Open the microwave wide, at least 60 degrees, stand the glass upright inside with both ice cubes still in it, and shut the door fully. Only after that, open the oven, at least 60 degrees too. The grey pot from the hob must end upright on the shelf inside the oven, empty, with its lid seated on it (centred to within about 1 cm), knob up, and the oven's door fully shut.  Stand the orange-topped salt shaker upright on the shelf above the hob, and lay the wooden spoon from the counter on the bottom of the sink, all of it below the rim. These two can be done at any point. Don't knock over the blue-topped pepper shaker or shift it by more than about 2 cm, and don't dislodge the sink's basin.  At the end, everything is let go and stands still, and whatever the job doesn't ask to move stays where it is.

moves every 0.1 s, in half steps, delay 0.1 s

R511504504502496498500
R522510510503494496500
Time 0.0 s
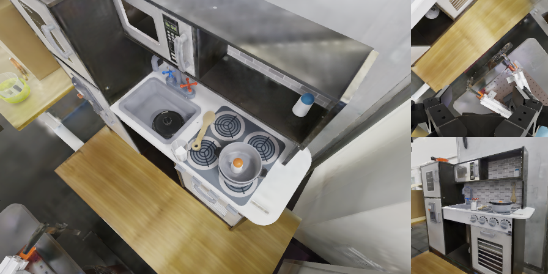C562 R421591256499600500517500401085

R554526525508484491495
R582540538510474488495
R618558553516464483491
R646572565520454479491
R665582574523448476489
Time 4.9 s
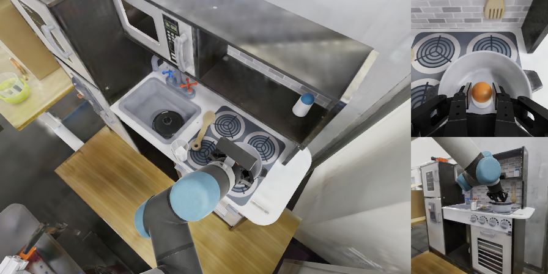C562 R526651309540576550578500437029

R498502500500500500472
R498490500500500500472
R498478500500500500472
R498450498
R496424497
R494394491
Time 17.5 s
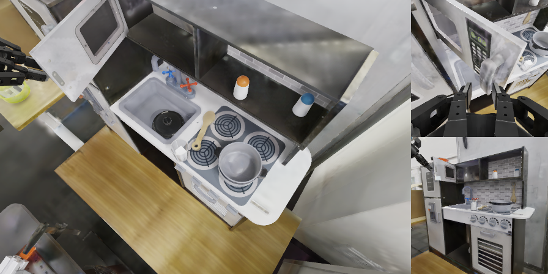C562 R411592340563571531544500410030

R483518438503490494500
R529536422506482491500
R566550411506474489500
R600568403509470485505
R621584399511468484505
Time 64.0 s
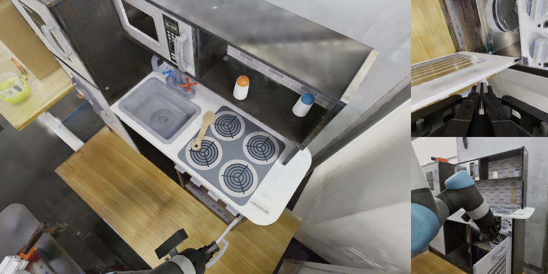C562 R510683252547582533566442548001

R538562428500476502499
R521574463500486500499
R501562494500492500499
R485546513
R464528530
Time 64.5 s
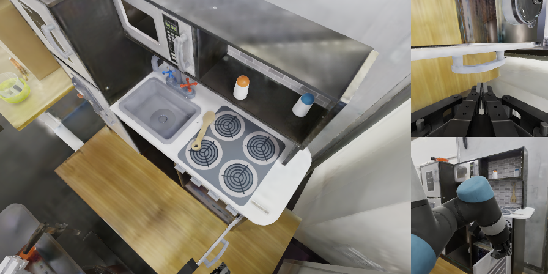C562 R515691242542582539560443556001

R445518540500496500499
R426512555500494502499
R413510569500492502499
R411508583500492502499
R413504593500490500499
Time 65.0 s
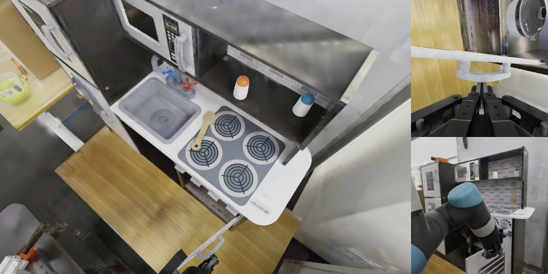C562 R507693248541582540559442557001

R425502602502492498499
R435502606505492495499
R450504613510492492499
R459506620512492490499
R472508625512490488499
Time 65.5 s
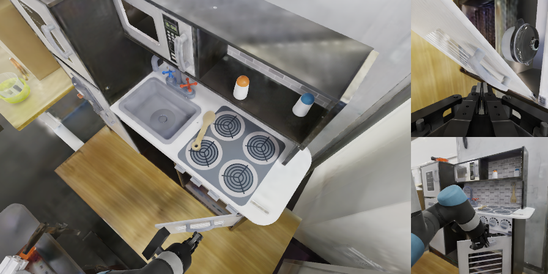C562 R497693264541580544555440558001

R483508629515490487499
R496506615514492489499
R503506602512492490499
R509506583510494492499
R511506569509494494499
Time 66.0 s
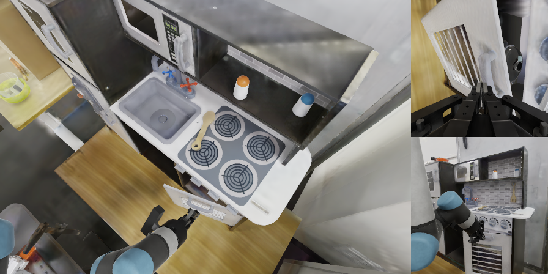C562 R495693281544574551548433556001

R512506555507496495499
R512506543507496497499
R510506534
R510506531504498499499
R509506526
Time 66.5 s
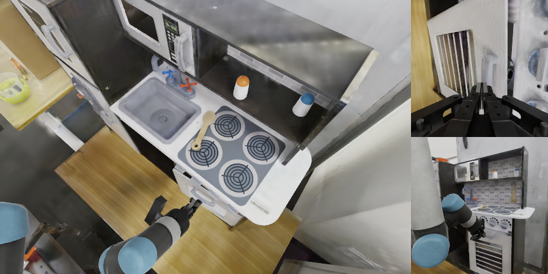C562 R496693289545571555545429555001

R508506524502498498499
R507506518
R504506513
R502508509
R501506506
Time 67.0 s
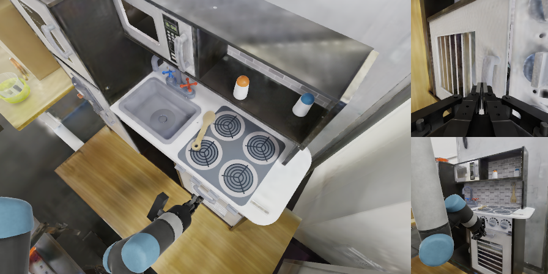C562 R498693292545570556544428554001

R499506504
R500506502
R500504502
R500504500
hold
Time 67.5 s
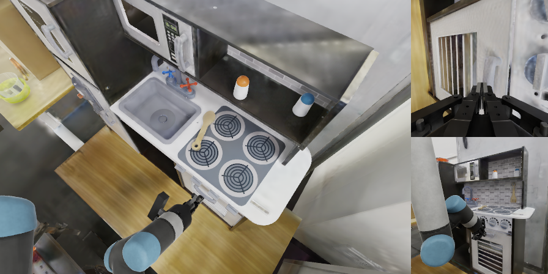C562 R498694292545570556544428554001

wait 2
R495488493
R490478488
R480444478502504502499
R472412468503506507499
R469376480510520522499
R469348494517534538499
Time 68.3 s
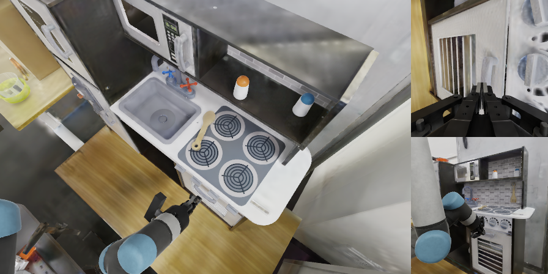C562 R496689291544570556545429553001

R471332511524546554499
R471322523529554563499
R476330540530560569514
R481340555529562571500
R490364582527564570512
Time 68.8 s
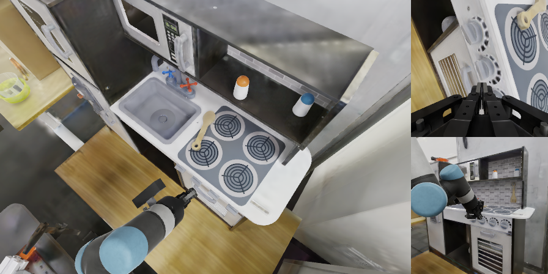C562 R492666293537575555574440531001

R499386600525566570512
R509416624523568570515
R517440644521570569510
R524460653520568567522
R527476658518566567523
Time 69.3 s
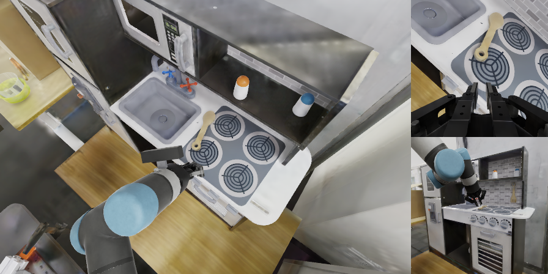C562 R492651309527579555595471495017

R523486633512554553519
R520492606510542543515
R513496568505528527507
R509498538503518517500
R504498519500510508500
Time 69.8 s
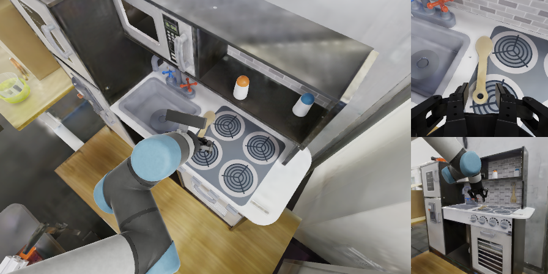C562 R495649328520581555595498469040

R503498507499504504500
hold
hold
hold
hold
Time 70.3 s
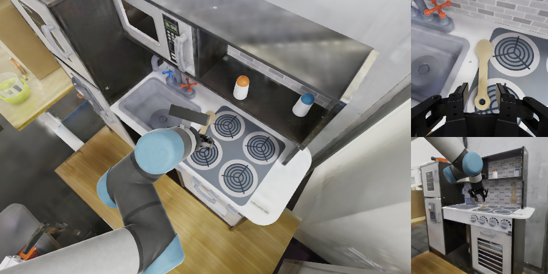C562 R496649330519582554594500466040

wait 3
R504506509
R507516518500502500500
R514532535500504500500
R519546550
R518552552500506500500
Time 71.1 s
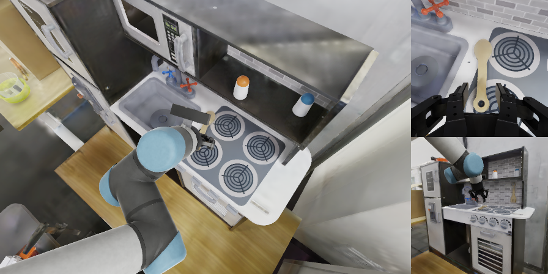C562 R497650331519582554594500466040

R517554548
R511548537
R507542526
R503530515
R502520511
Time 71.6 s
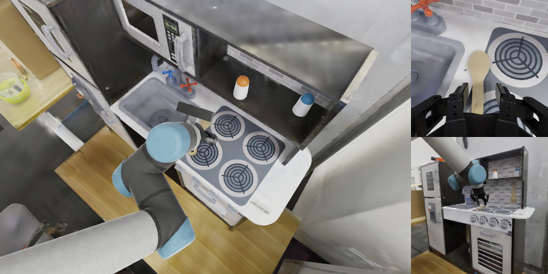C562 R499657337521582553593500464040

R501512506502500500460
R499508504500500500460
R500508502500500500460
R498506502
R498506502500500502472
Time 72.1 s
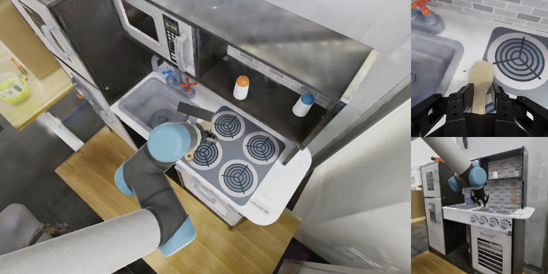C562 R499658338521582553593500464022

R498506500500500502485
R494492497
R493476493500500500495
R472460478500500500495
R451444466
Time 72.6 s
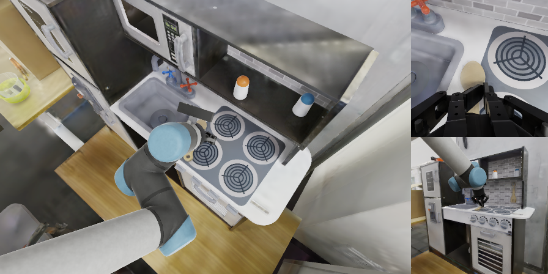C562 R499658338521582553593500464005

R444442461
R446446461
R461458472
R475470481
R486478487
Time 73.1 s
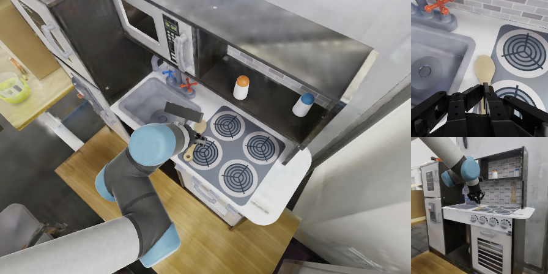C562 R492652334520582553593500464005

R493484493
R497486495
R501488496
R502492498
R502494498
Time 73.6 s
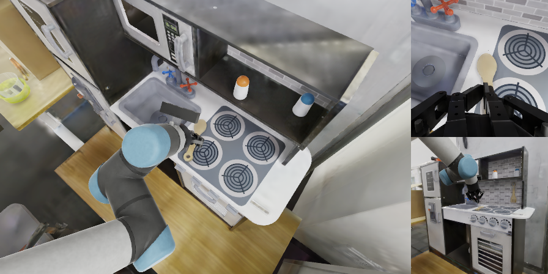C562 R490651332521582553593500464005

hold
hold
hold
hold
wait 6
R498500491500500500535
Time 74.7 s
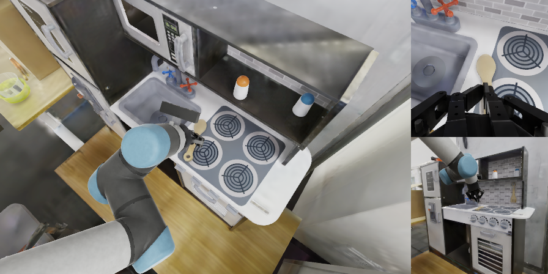C562 R490650332521582553593500464005

R493496482500502500535
R486494457500502500535
R480490433500504500535
R479490429500504500526
R480490433500504500510
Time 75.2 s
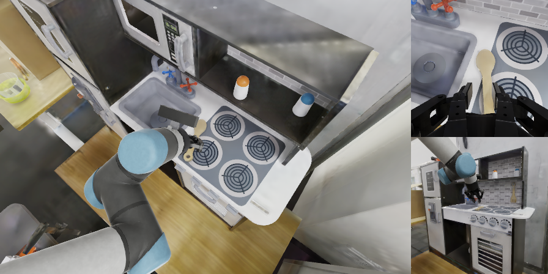C562 R489650328521582553593500463035

R487492453
R492492470
R495494483
R498494489
R499494494
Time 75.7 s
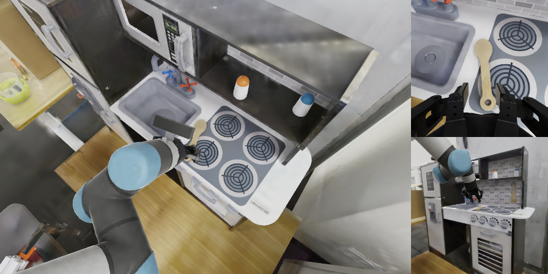C562 R487649322521582552592500462040

R499494496
R498496498
R498496498
hold
hold
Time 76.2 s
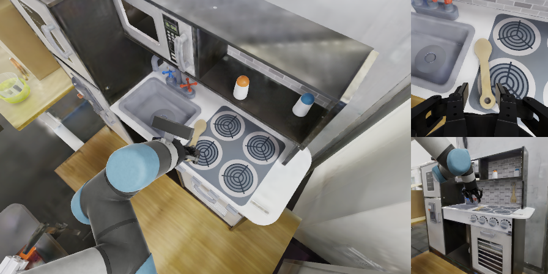C562 R487649321522582553592500461040

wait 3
R509508508500494500500
R518512514500486500500
R527530532500484500500
R532548545500484500500
R529558548500488500500
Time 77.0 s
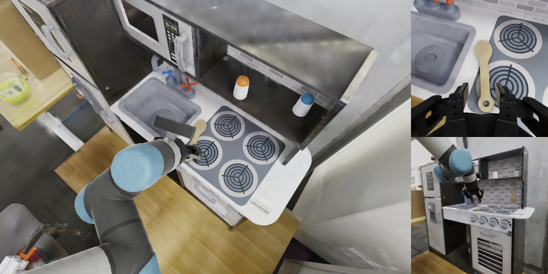C562 R489649322520582554594500465040

R524560547500492502500
R515554538
R509546526
R505534517
R502524511
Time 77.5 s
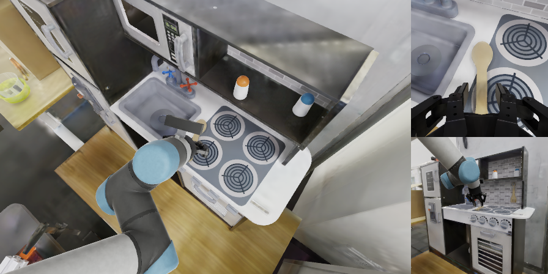C562 R492657328518582554595500469040

R500516508500500500460
R499510506500500500460
R499506506500500500460
R499502504
R500500502500500500472
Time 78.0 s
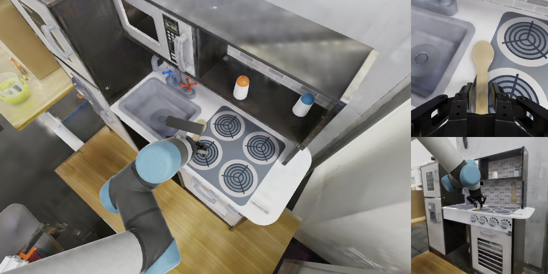C562 R492659329517582555595500469022

R500500500500500500484
R499492496500500500484
R497482493500500500484
R489464496
R482444499
R481442503
R480444506
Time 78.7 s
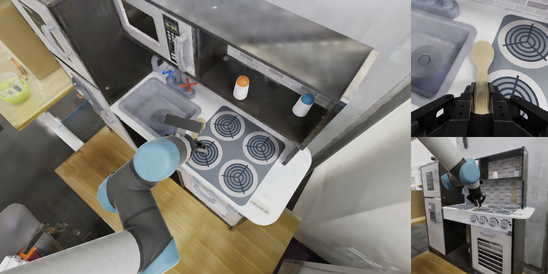C562 R491656329517582555595500469017

R485458505
R489470502
R496480501
R498484498
R500488498
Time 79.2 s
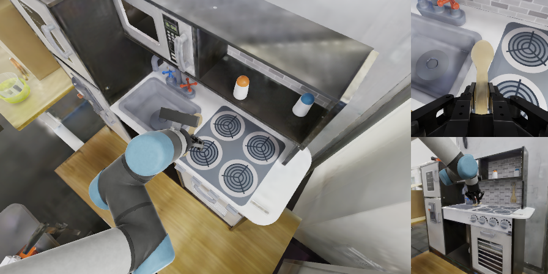C562 R489652330517582555595501470017

R500488498
R500490498
R500494498
hold
hold
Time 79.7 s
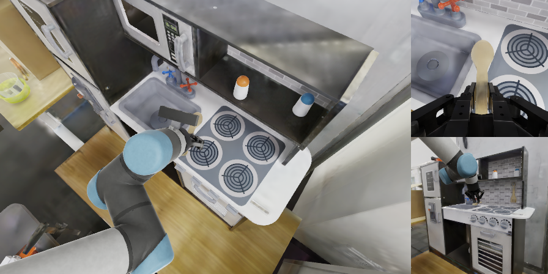C562 R489650330517582555595500469017

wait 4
R490502508500492500490
R481502517500484500490
R454502540500464500490
R429502562500444500490
R405502584500426500490
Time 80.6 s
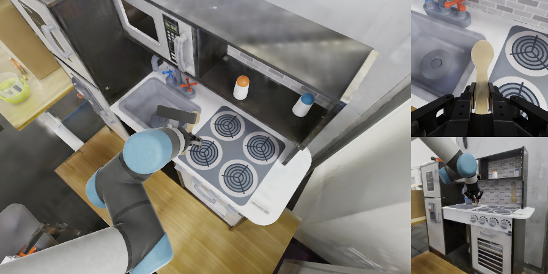C562 R487650332514582555597500475017

R389504599500414500490
R386514606502406502490
R387526611502402502490
R406550606502406502490
R425572602502410502490
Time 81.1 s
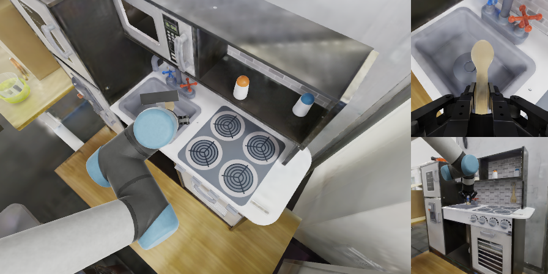C562 R471652346489582556598500519017

R445590593502418502490
R461602588502424502490
R472602574502434502490
R480598561502444500490
R488584542502458500490
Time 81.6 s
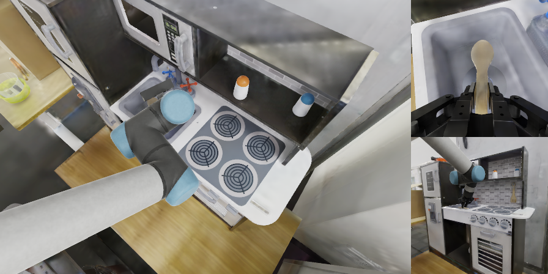C562 R463664359467582546582500557017

R494570529502468500490
R499556518502476502490
R500546512502482502490
R500534508502488502490
R501522506502492502490
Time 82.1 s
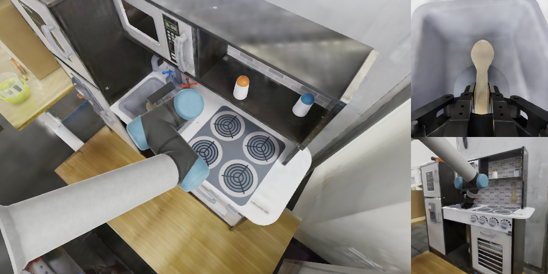C562 R463674363460582540571500570017

R499514506500496502515
R499508504500498502515
R499506504500500500515
R499504504500500500515
R499504504500500500511
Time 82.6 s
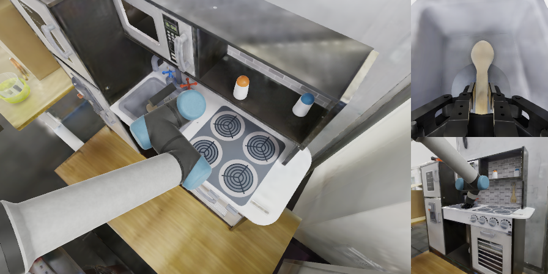C562 R463676363459582540569500572026

hold
hold
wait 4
R499486496
R497472493
R495434485
